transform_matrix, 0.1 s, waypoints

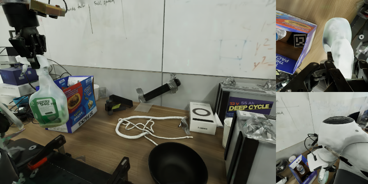R 273 267 355, 9 6 -99, -86 -50 -11, 29. Camera 1 -245 416, 84 42 -34, 44 -90 -3
matrix: 0.507 -0.857 0.093 0.273 -0.862 -0.504 0.058 0.267 -0.003 -0.109 -0.994 0.355; gripper: 0.029

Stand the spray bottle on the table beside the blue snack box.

matrix: 0.524 -0.843 0.119 0.281 -0.851 -0.519 0.076 0.281 -0.002 -0.141 -0.990 0.319; gripper: 0.000
